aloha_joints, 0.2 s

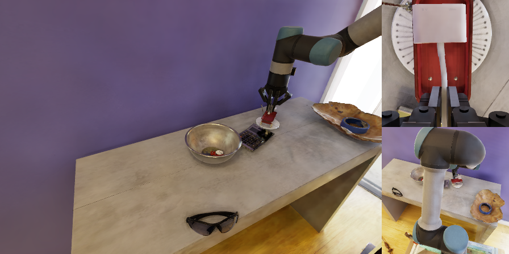R joints -179 -63 106 -134 -90 63, 578 138 101, 0 -1 -100, -89 -46 0, 5. Camera 138 768 477, 73 -40 -56, -49 -87 -1
[-3.132, -1.099, 1.855, -2.331, -1.574, 1.099, 0.05]

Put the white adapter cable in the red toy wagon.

[-3.132, -1.089, 1.859, -2.343, -1.574, 1.099, 0.00]
